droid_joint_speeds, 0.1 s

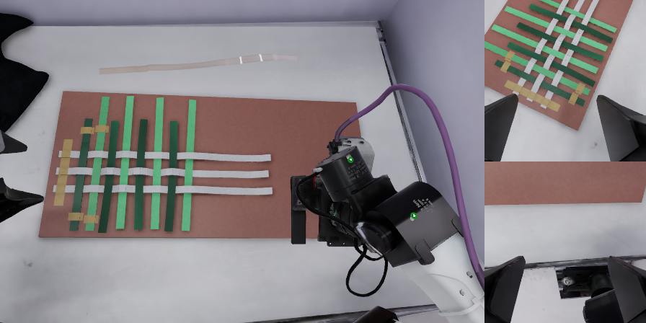R joints 30 65 66 -73 12 30, 180 -220 186, 37 -3 -93, -3 -100 1, 93. L joints 17 79 65 -66 61 78, 276 258 198, 35 -81 -47, -92 -40 1, 93. Camera 18 -1 847, 39 -12 -91, -4 -99 11

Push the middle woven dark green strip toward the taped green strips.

[-0.15, -0.08, -0.02, -0.02, -0.08, -0.16, 0.00, 0.00, 0.00, 0.00, 0.00, 0.00, 0.00, 0.00]
